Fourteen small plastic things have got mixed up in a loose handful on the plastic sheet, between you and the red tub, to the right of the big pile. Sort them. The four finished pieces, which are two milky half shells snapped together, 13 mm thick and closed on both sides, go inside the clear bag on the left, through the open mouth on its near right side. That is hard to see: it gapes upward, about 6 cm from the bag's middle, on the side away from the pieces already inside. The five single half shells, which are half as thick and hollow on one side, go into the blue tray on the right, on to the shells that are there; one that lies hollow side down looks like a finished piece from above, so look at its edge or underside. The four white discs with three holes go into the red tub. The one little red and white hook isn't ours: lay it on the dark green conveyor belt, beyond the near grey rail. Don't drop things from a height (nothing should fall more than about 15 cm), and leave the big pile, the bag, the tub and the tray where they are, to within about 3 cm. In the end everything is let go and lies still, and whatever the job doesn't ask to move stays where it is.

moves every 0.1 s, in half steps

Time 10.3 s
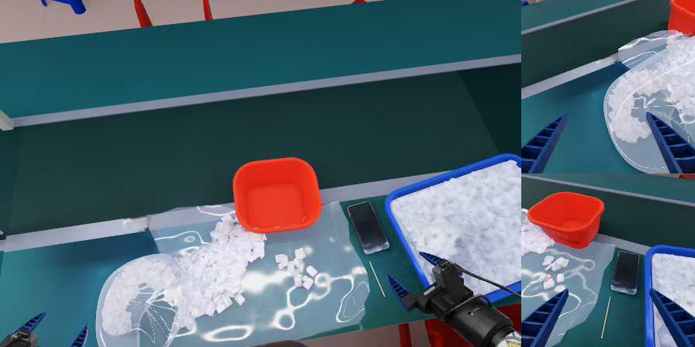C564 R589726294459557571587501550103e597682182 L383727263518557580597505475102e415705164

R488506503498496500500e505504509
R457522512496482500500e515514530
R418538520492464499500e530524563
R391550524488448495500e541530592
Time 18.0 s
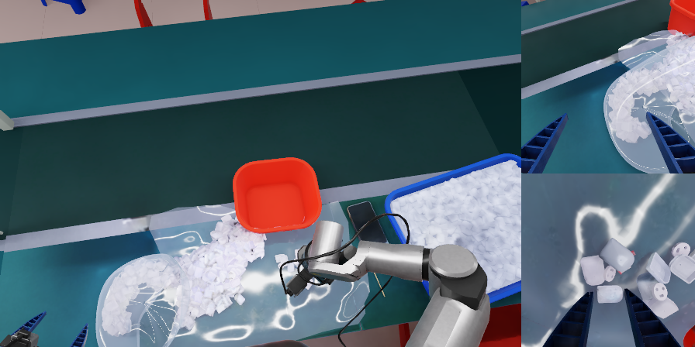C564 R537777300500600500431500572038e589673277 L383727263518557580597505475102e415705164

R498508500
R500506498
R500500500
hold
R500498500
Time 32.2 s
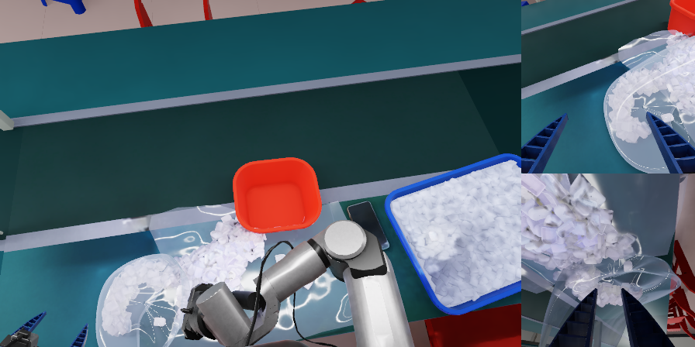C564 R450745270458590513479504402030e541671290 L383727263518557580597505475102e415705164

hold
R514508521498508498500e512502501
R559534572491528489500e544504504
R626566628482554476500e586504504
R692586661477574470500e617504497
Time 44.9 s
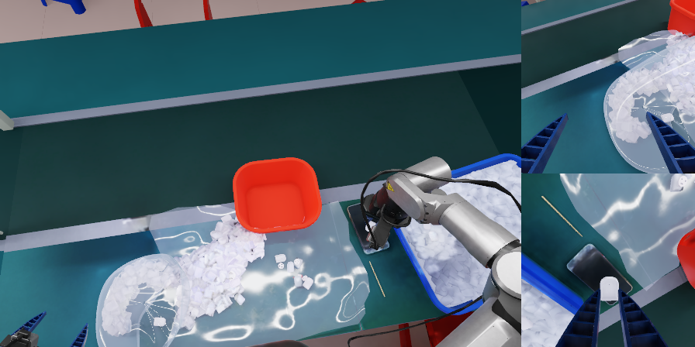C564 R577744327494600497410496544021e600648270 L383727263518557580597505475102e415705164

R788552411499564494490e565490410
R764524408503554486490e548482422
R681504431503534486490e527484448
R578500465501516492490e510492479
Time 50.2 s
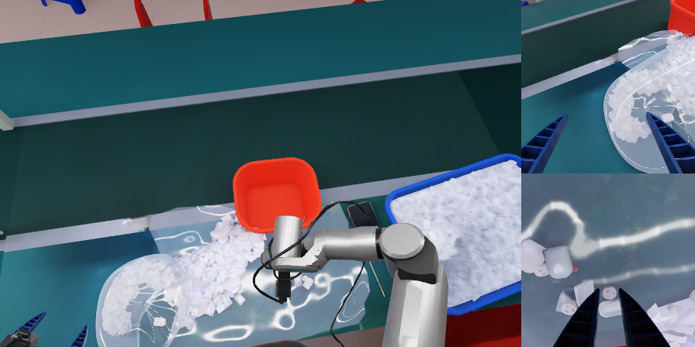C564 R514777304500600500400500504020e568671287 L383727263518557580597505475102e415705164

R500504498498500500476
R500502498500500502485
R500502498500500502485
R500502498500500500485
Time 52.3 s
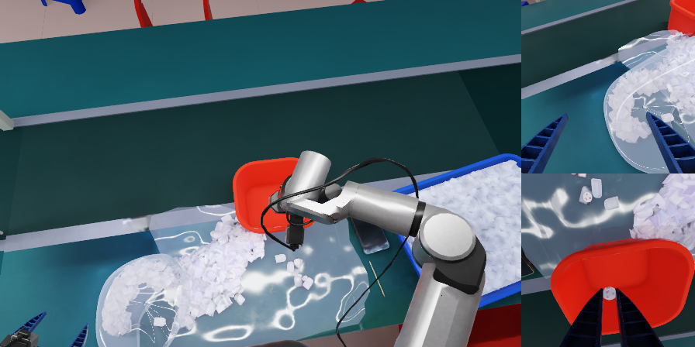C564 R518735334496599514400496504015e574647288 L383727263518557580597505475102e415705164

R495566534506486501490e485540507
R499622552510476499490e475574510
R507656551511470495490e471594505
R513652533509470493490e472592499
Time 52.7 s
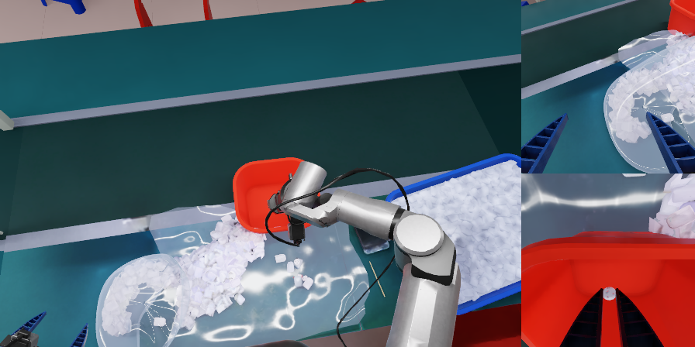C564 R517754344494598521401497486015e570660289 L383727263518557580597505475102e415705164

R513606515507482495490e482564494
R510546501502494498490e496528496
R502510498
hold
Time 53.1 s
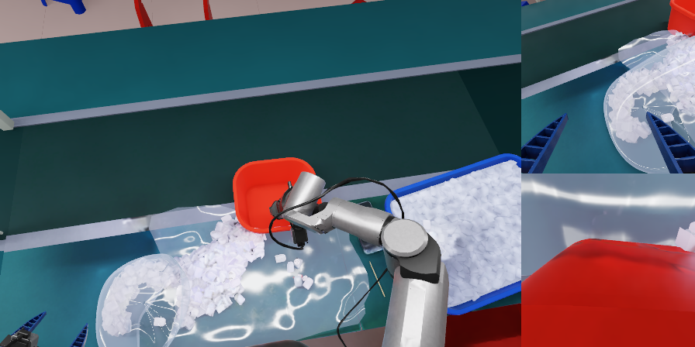C564 R518768346495597523402500478015e567668289 L383727263518557580597505475102e415705164

hold
hold
R502500500500500500525
R502500500500500500525
R500500500500500500519
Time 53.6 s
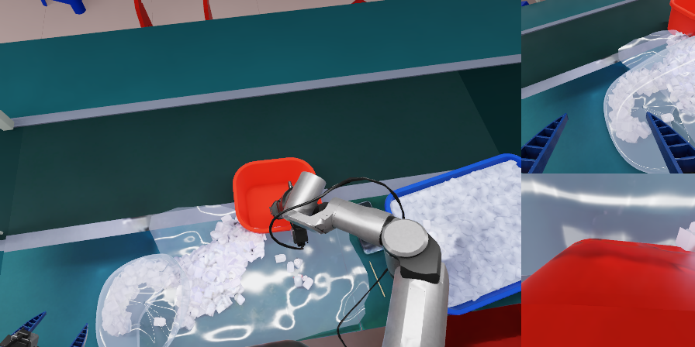C564 R519768346494597523402500478037e567668289 L383727263518557580597505475102e415705164

hold
hold
hold
hold
R500472500
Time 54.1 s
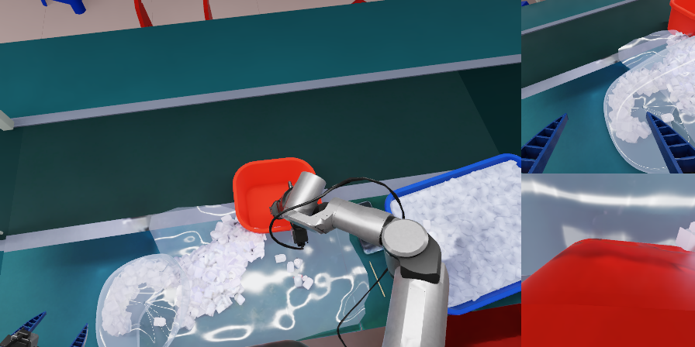C564 R519767345495597523402500478038e568667289 L383727263518557580597505475102e415705164

R500444500496500500500
R497420490492502499500
R494412473488502497500
R489424449490502497500
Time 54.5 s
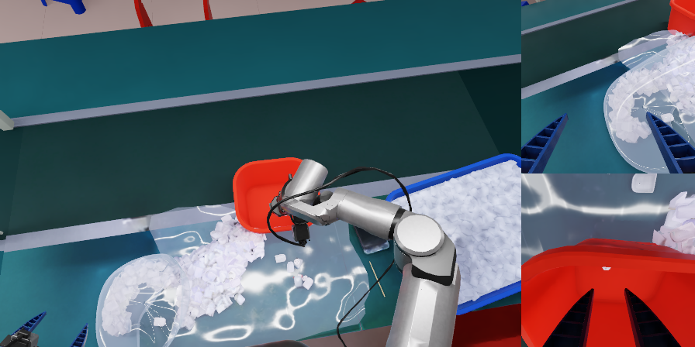C564 R519755342496599517402500479038e570660289 L383727263518557580597505475102e415705164

R488436435494502499500
R487444420494498499500
R489444421494498499500
R487444420494500499500
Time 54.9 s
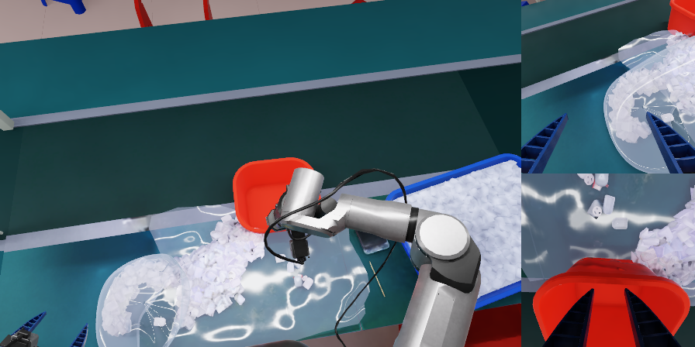C564 R516741324497599511402499481038e575651288 L383727263518557580597505475102e415705164

R489444421494500497500
R492466455
R495488487
hold
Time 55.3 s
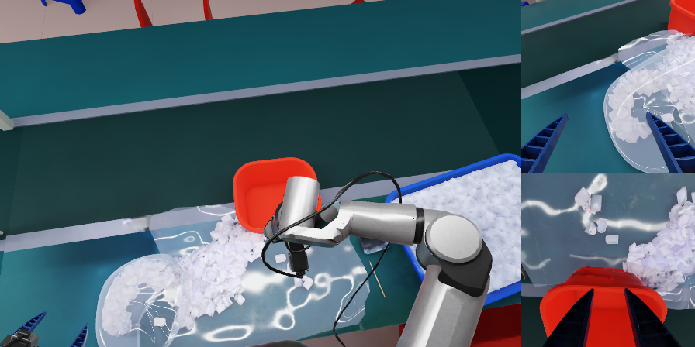C564 R515736316498600509402500480038e576648287 L383727263518557580597505475102e415705164

Re500490500
Re500490500
hold
hold
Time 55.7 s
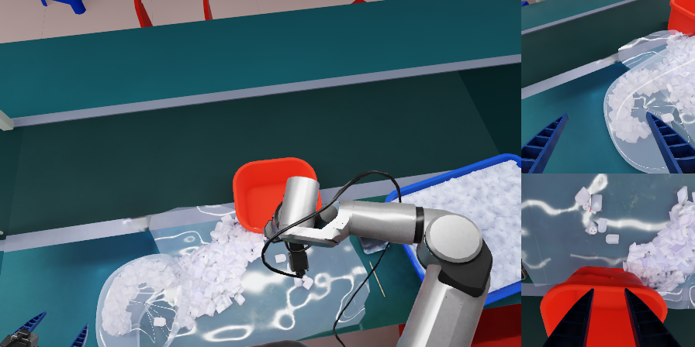C564 R515736317498600509402500480038e575648287 L383727263518557580597505475102e415705164

hold
R498542498496502500500e491522505
R496636484488504499500e473578513
R497714451482504496500e457626512
R502690436482502494500e464614501
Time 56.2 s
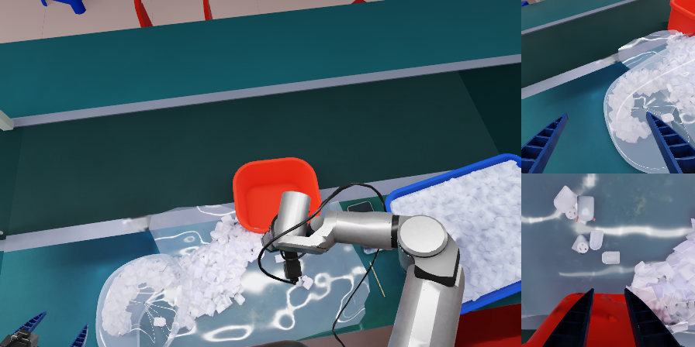C564 R514763313499600503402500482038e571661289 L383727263518557580597505475102e415705164

R502592456488500497500e482558498
R499522490
hold
hold
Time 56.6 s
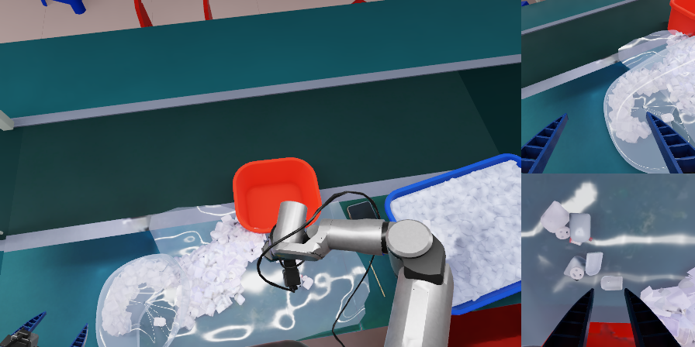C564 R514770309500600500402500483038e569667288 L383727263518557580597505475102e415705164

hold
hold
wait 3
R500508498
R498516498
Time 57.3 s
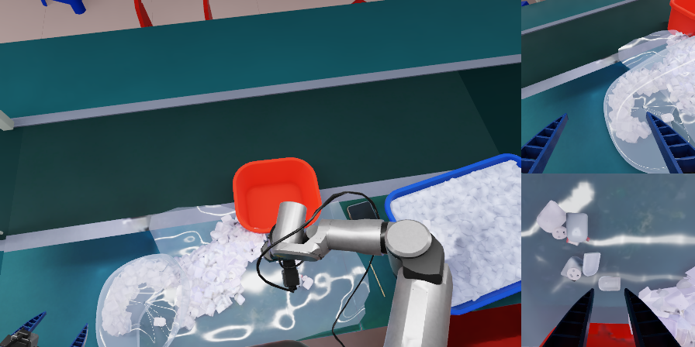C564 R513771309500600500402500482038e569668288 L383727263518557580597505475102e415705164

R500524498
R500528500
R502524498
R502518498
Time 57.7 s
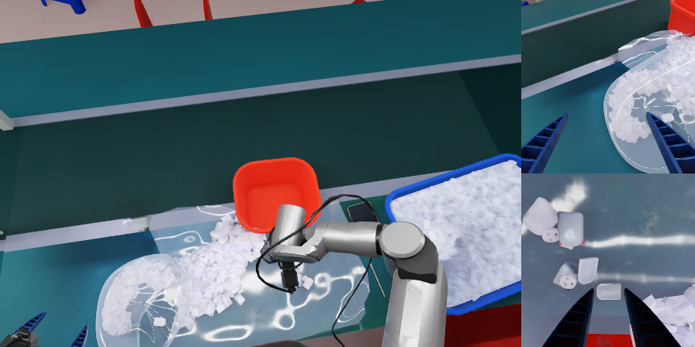C564 R513775309500600500402500482038e568670288 L383727263518557580597505475102e415705164

R502512500
R502510500
R502506500502500500461
R502502498500500500461
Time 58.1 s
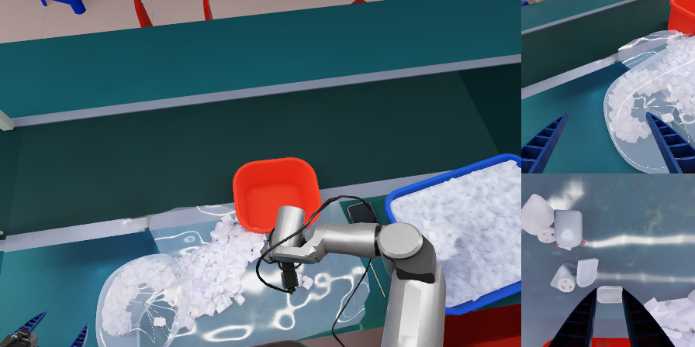C564 R513777309499600500402500482030e567671288 L383727263518557580597505475102e415705164

R502500498500500500470
R502500500500500498470
R502500500500500498470
R510472503
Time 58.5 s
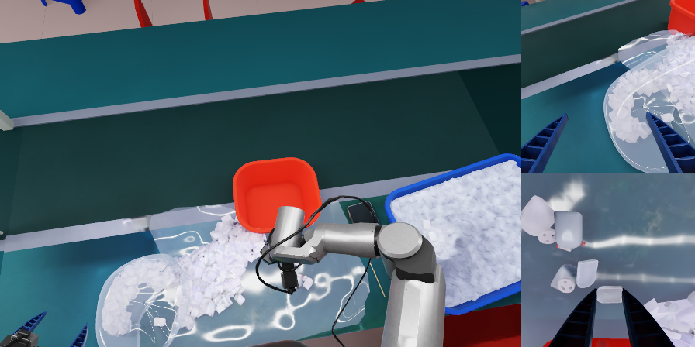C564 R514776309500600500402500482030e568670288 L383727263518557580597505475102e415705164

R518442506
R548430525505500492490
R573434533505500488490
R587438538505500488490
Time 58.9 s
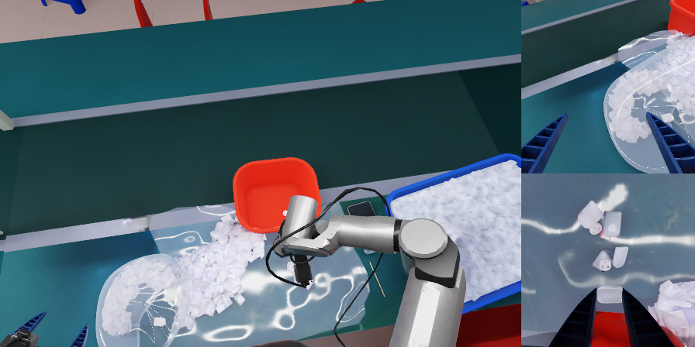C564 R525764313506600501402506482030e575662287 L383727263518557580597505475102e415705164

R587438538507500489490
R587438536507500487490
R587438536505500486490
R587438536505502488490
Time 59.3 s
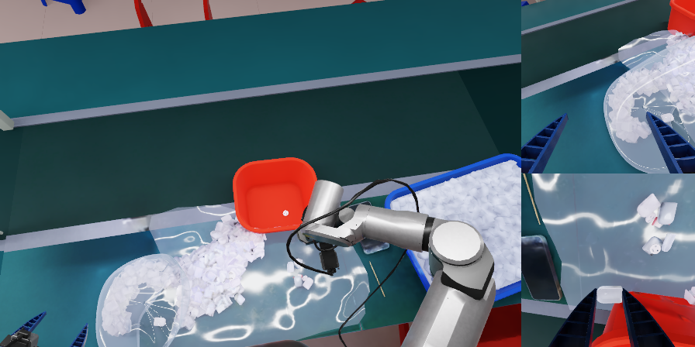C564 R541754319514599504403515482030e582654284 L383727263518557580597505475102e415705164

R587436538505502488490
R587436536505500488490e526448478
R587438538507502489490e522448478
R554462525505502492490
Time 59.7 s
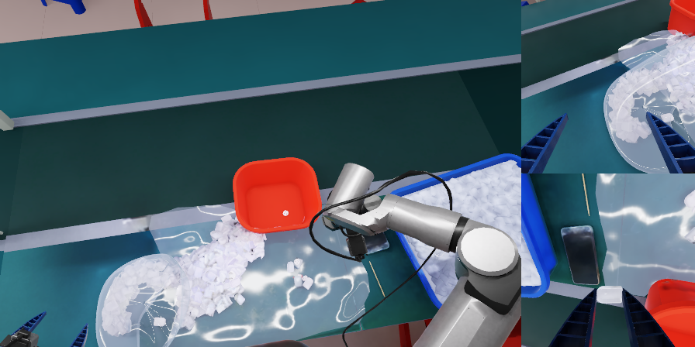C564 R559741326522597507404523482030e588644280 L383727263518557580597505475102e415705164

R517486510
hold
hold
hold
R531510509502506500490e511504493
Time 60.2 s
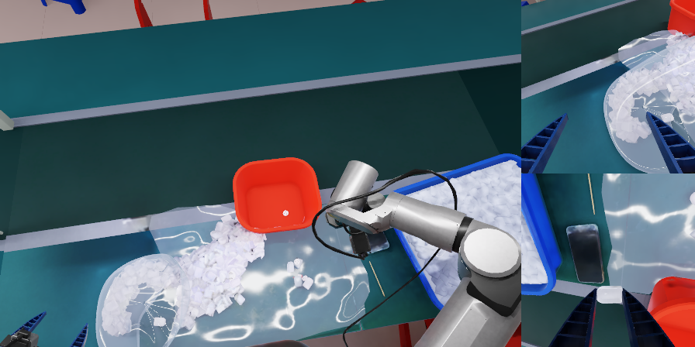C564 R561740327523597508404524484030e590644278 L383727263518557580597505475102e415705164

R618536525506518499490e541514470
R738558531513532493490e572518441
R829554503516538483490e584514420
R720528485509524485490e551506447
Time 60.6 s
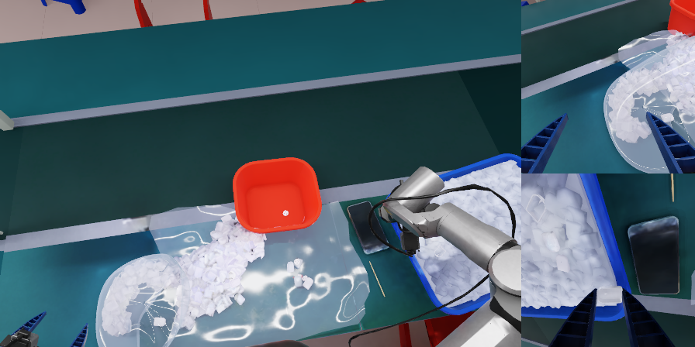C564 R606749332530595512405530503030e601646268 L383727263518557580597505475102e415705164

R698508465508518483490e539500451
R659500475507510487490e530498461
R621494469501514486490e519496474
R523500494
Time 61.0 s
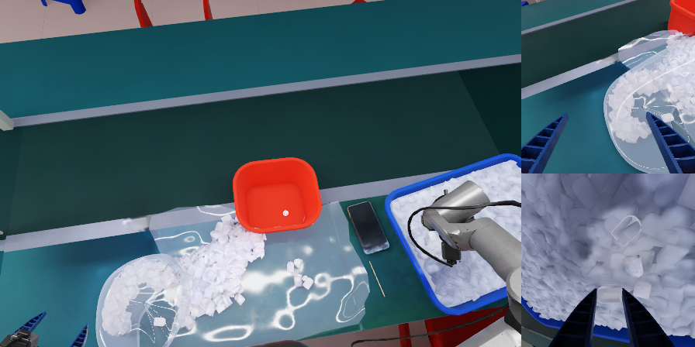C564 R632749327539591513408538511030e606646262 L383727263518557580597505475102e415705164

hold
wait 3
R498500500500498500514
R500500500500498500510
R500500500500500500508
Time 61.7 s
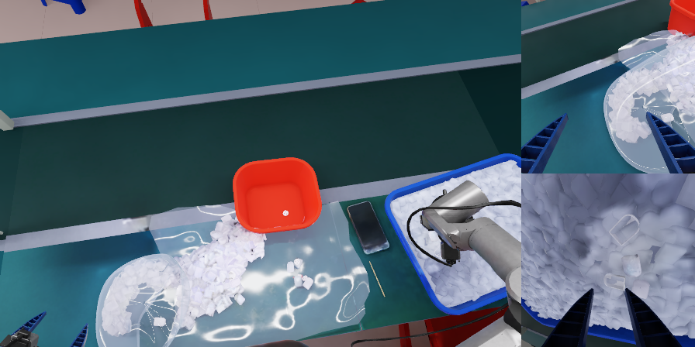C564 R631749328539591513408538510040e606646262 L383727263518557580597505475102e415705164

hold
hold
hold
R490476497502502502500
R482454494502506502500
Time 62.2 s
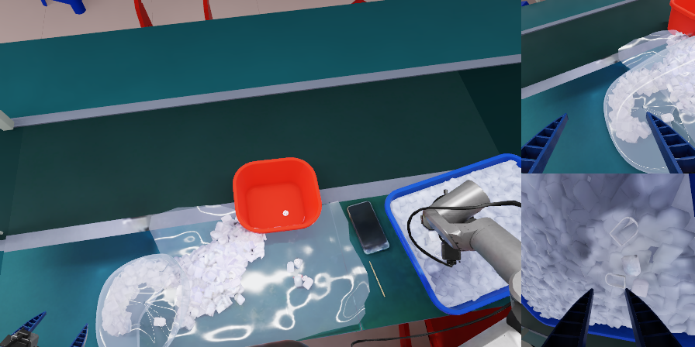C564 R630746327539591512408537512040e607645261 L383727263518557580597505475102e415705164

R456444494504516504500
R430448491503522508500
R450470497503512506500
R484488504
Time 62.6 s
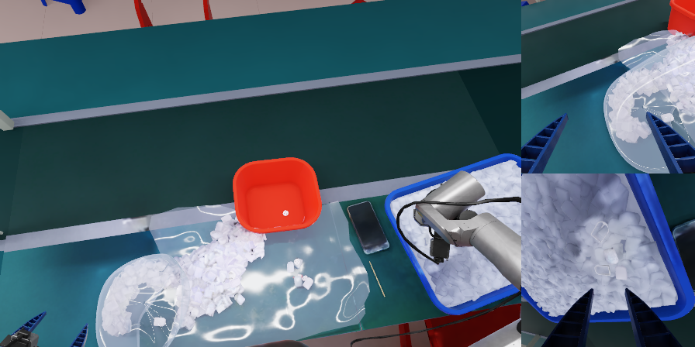C564 R621738325536593510409534523040e607641260 L383727263518557580597505475102e415705164

hold
hold
hold
R476512500496490500500e497504508
R412548500488468503500e488518525
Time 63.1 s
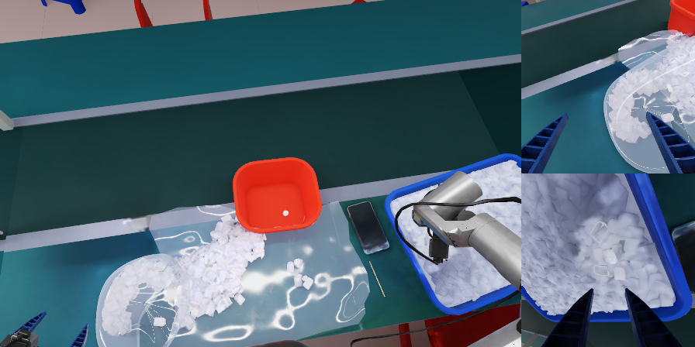C564 R618740325536593510408534517040e606642261 L383727263518557580597505475102e415705164

R324592487479438510500e471536550
R251620456472414517500e460552563
R217622411468404523500e450564566
R324572431478442516500e466542539
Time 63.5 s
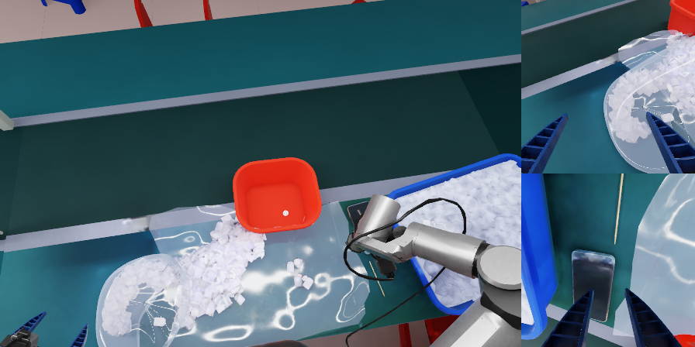C564 R573761316520598509411522460040e598652272 L383727263518557580597505475102e415705164

R332556412482442518500e465540535
R301554377480428524500e454550538
R287548347475428528500e448556539
R377522398486456519500e468536521
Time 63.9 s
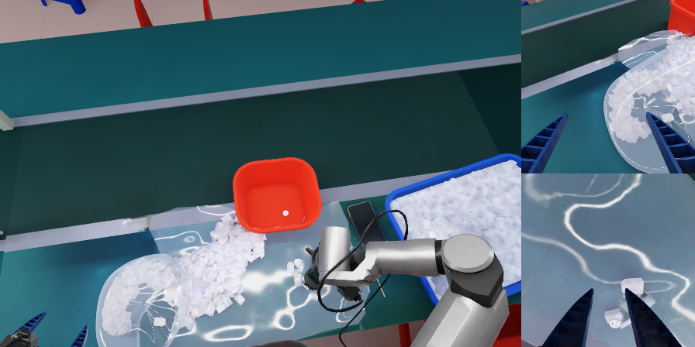C564 R537770293502600501435503424040e591660278 L383727263518557580597505475102e415705164

R450506455495482508500e487514507
R491502489
hold
hold
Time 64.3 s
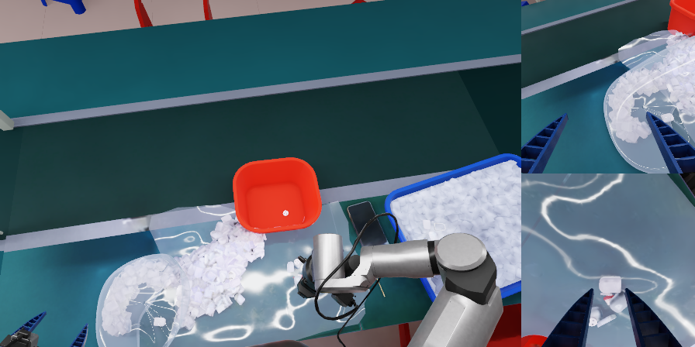C564 R534770290500600500438501421040e589662279 L383727263518557580597505475102e415705164

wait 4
R500508500
R500514500
R500522500
R500528500
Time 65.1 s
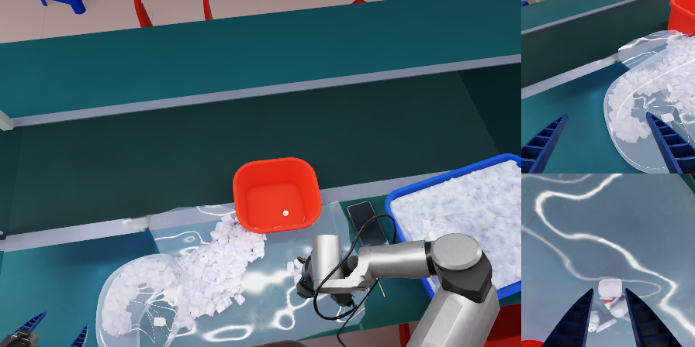C564 R534773290500600501438501421040e588663280 L383727263518557580597505475102e415705164

R502524498
R502518496
R500512498
R500508498
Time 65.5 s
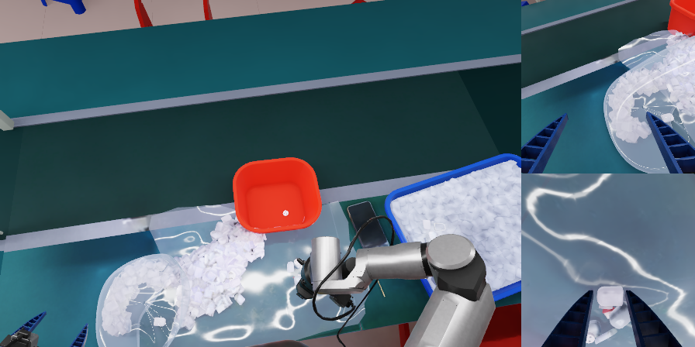C564 R534776290500600500438501421040e588665280 L383727263518557580597505475102e415705164

R500504500500500500460
R500502500500500500460
R500502500500500502471
R500500500500500500471
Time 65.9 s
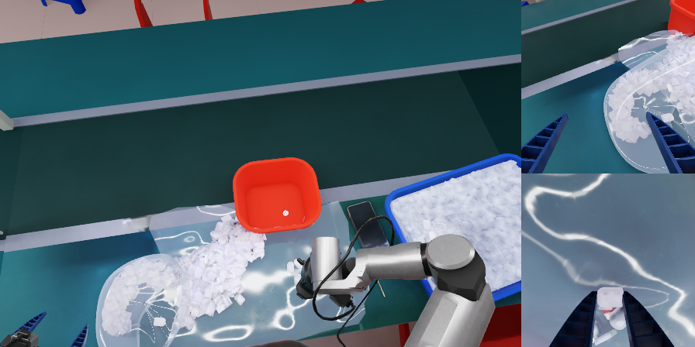C564 R534777290500600500439500421029e588665280 L383727263518557580597505475102e415705164

R500500500500500500471
R492472497
R482442494500498502490
R447430489503494508490
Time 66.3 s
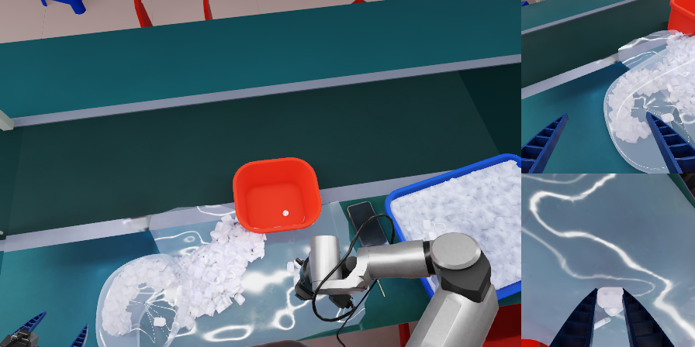C564 R531770289499600500439499421029e587663280 L383727263518557580597505475102e415705164

R421434483505490511490
R406436473503486512490
R404436473503486512490
R406438475505488511490
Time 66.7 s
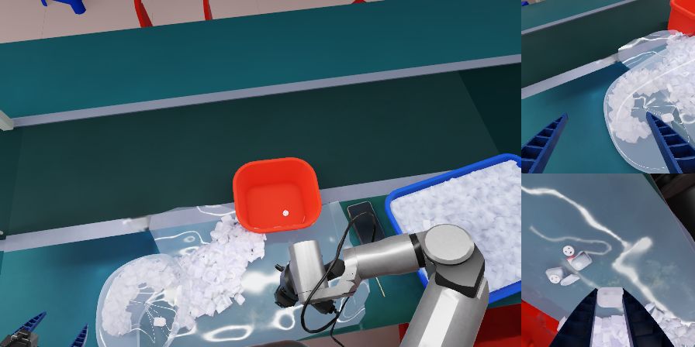C564 R516759284492600501445497417029e583660284 L383727263518557580597505475102e415705164

R404438473505488511490
R404438473505486513490
R406438473505486513490
R406438473505486513490
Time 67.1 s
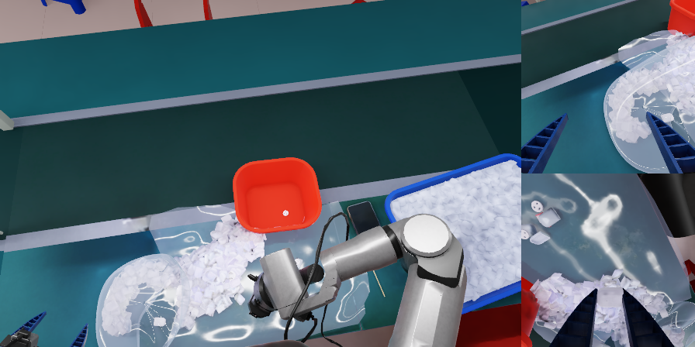C564 R497747279485599503452495413029e571658289 L383727263518557580597505475102e415705164

R404436473505486513490
R406436473503488510490
R406438475505488511490
R406438475505488513490e425460507
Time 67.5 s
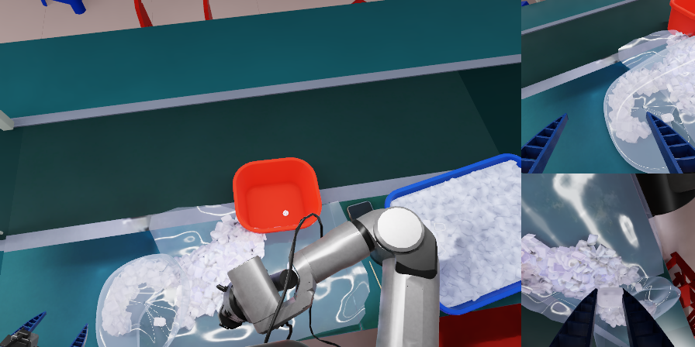C564 R476733272476597504461494408029e556654292 L383727263518557580597505475102e415705164

R406438473505488513490e425456503
R443460489505492507490
R482486496
hold
